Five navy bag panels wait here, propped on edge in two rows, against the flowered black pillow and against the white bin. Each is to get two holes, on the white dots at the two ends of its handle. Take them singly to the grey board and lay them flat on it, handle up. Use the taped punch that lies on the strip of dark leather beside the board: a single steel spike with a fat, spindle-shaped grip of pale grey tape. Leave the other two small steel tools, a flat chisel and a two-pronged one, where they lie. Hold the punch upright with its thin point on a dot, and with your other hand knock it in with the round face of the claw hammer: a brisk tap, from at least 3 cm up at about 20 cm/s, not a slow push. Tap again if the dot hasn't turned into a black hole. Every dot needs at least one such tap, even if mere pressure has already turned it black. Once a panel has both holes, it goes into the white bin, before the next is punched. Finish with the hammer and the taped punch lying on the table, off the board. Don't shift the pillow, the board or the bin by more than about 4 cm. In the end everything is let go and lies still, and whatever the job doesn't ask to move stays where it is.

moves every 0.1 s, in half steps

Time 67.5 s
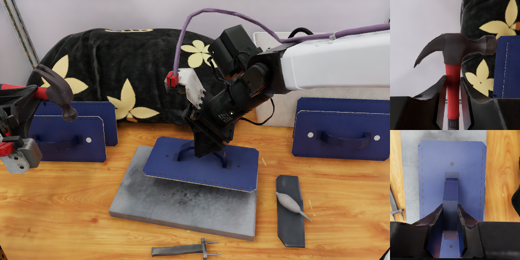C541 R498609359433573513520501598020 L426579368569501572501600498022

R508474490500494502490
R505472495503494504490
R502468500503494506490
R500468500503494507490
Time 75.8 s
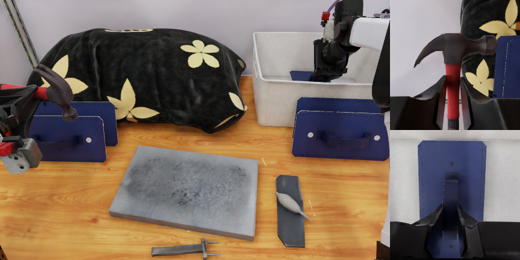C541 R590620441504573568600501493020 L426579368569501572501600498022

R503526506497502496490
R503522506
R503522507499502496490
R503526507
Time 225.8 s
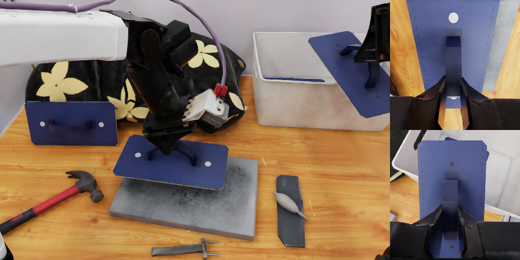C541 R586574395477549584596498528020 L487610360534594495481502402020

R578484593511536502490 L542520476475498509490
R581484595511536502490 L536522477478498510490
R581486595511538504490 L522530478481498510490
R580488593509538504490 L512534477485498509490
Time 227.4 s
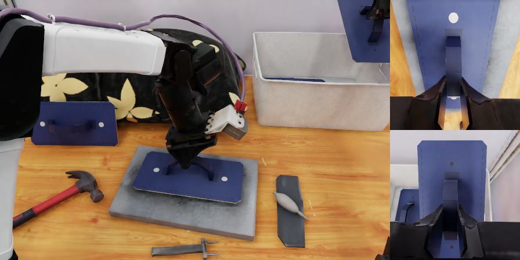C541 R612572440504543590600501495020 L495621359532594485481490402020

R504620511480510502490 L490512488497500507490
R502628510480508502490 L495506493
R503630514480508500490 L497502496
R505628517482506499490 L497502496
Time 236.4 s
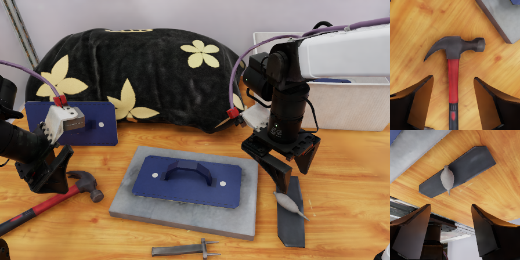C541 R546619346503600497574500567065 L428623352545583533561498421065

R504526487491498494500 L501502506507500495500
R504526487491498494500 L501504506507500495500
R505530483490498492500 L501502506507500495500
R506532479488498492500 L499504506507500493500
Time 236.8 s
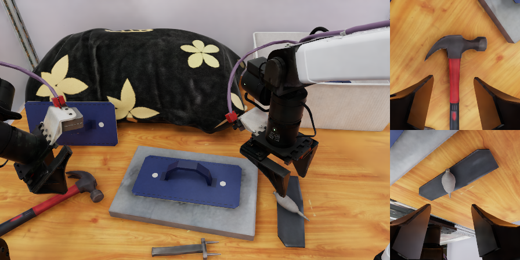C541 R545621345504600496573500568065 L427623352545583533562498421065

R507528480488498492500 L501504504507500493500
R507522484490500492500 L503502506505500493500
R506516487490500492500 L507504503505502495500
R508514486491500494500 L507502505505502495500
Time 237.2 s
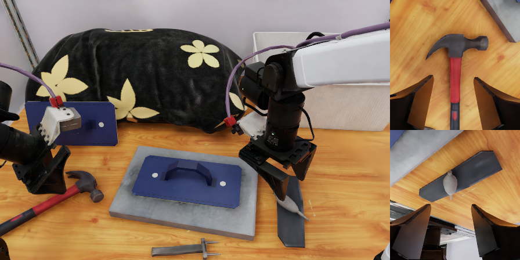C541 R545623345504600496573500569065 L427623352545582534562498422065

R510514486490500492500 L507502505505502495500
R510512488490500492500 L507502505505502495500
R510512488491500494500 L505502503503500495500
R508506488493500495500 L503500504
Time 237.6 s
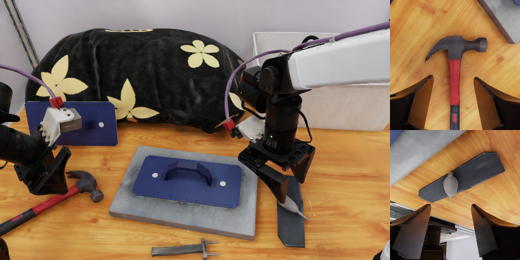C541 R545624344506600493573501569065 L427624352547581535562498421065

R507500493
R504498497
R504498497
R504498497
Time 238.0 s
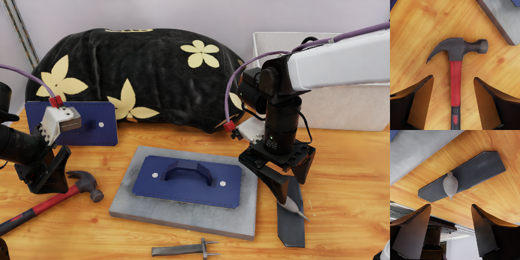C541 R545625344506600493573501569065 L428623353548581536562498421065

R501498496
hold
hold
hold
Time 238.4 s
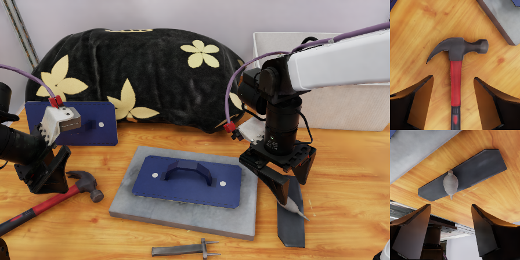C541 R546625343507599492573501569065 L428623353548581536562498421065

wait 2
R500504502505502503500 L498506498
R498508502507502505500 L498512500
R498522502512502510500 L496528503500496500500
R494528509519502515500 L495538505
R489522516521502516500 L495532507
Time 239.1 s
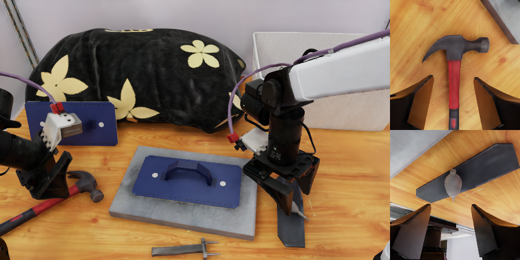C541 R548629339507599490573501569065 L427628352547581535562497422065

R484518525521502516500 L496526509
R481516530519502515500 L498520513504496501500
R482518526517502513500 L499522508
R486516521515502514500 L501522506
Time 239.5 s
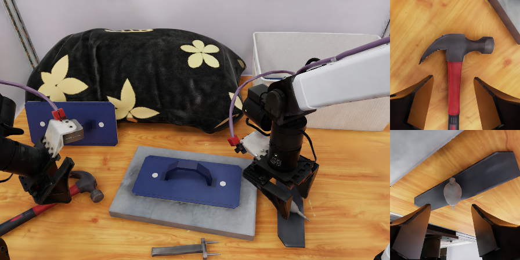C541 R547632340505600495573500569065 L427631352547581536563497423065

R486514521512502512500 L499518506
R486514521512502512500 L501516506
R484514521510502512500 L503518504
R485512517510502510500 L502516502
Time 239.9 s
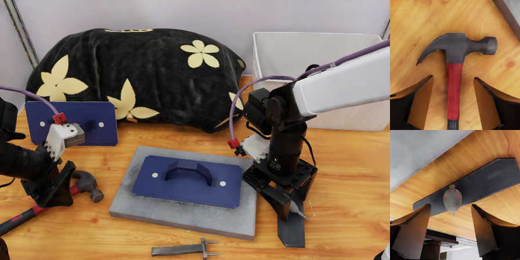C541 R547635340504600497573499569065 L427634352547580537564497423065

R487508517508502511500 L500510502
R489504516508502509500 L499504504
R488502514506502509500 L499502506
R488502514505502507500 L501502504
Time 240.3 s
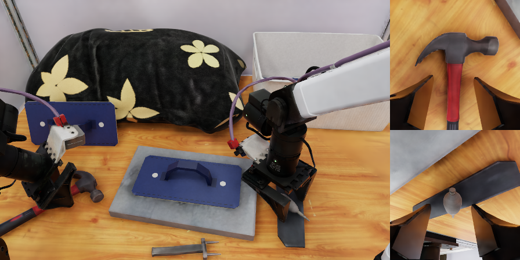C541 R547635341503600498573499569065 L427634352547580537564498423065

R490502514505502507500 L501504504
R490500512505502507500 L498504502
R494500509503500506500
R497500505
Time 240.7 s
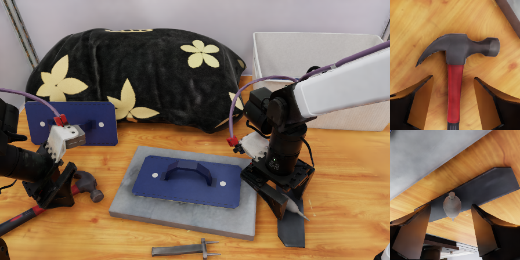C541 R546636342500600500573500568065 L427634352547580537564498424065

hold
hold
hold
hold
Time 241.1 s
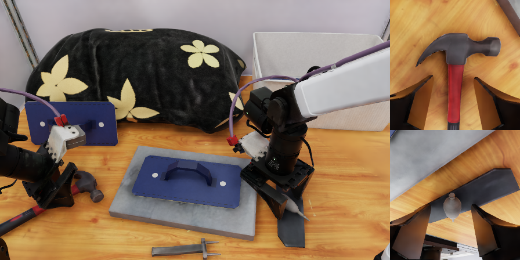C541 R545636343499600500573500568065 L427635352546581537564498424065

hold
hold
hold
R502498500500500500460 L502500500500500500460
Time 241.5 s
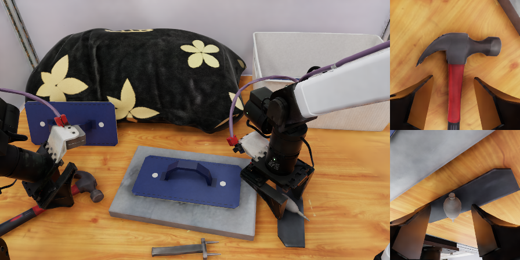C541 R545636342499600500573500568060 L427635352546581537565498424060

R500498500500500500460 L502498500500500500460
R502498500500500500460 L500498500500500500460
R500498498500500500472 L500498500502500500473
R500498498500500500476 L496498503502500502477
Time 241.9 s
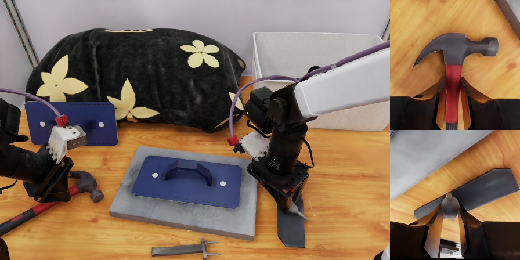C541 R545636343499600500573500568024 L428635352546581536564497424023

R500498498500500500477 L496498503502500502478
R500498498500500500477 L499498504502500502478
L498498502
R500490500502500502490 L501484504506502501490
R500482500505498505490 L501468504509504502490
R498462500509494515490 L505428503517508503490
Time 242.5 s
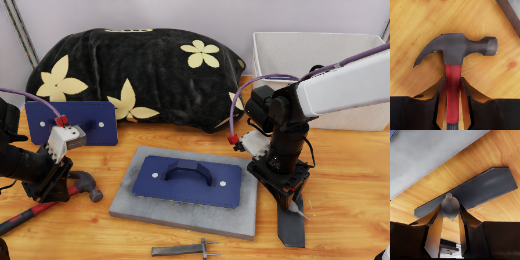C541 R545634343498600502573500568023 L427634351545581537565499424022

R498446500512492520490 L513390506527512503490
R498430500515490528490 L523354512535518502490
R493424497516486532490 L528330521541522501490
R489436496516484534490 L535340524543524502490
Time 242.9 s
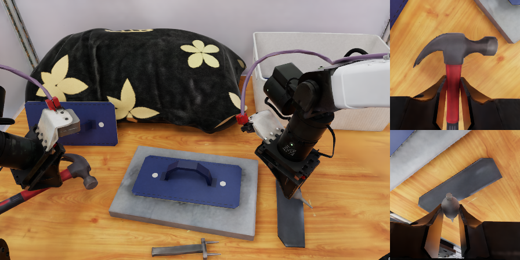C541 R545625344486598512571502570023 L428620351544578544561510421022

R481450495514482534490 L542360517541524501490
R483476495507484525490 L538404509530520498490
R473486499507484527490 L543424512535520500490
R468490504512484530490 L549428521543522502490
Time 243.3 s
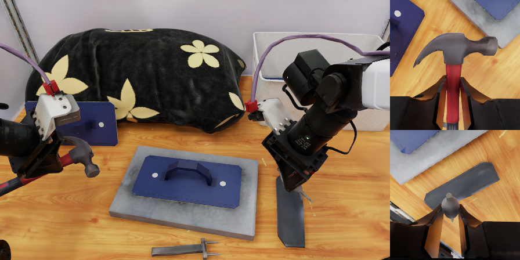C541 R544618343470594517566507575023 L433608350547573549552523417022

R461488509519484537490 L563420531556526504490
R453478523526482542490 L568420536564526502490
R449472532528482544490 L567426540565522502490
R446472537531482545490 L563424545565520500490
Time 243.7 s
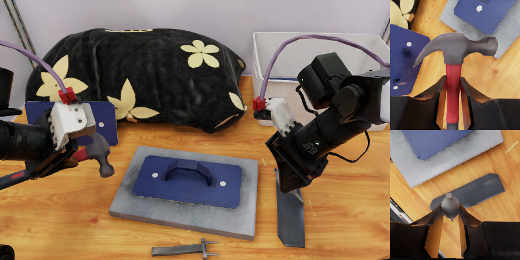C541 R540617343454586522560511579023 L443604350552565555536541416022

R445472535531482545490 L564414549569520499490
R445470533531480547490 L565404553573518497490
R445464535533480547490 L567396555577520496490
R446462537533480547490 L569390554579520496490
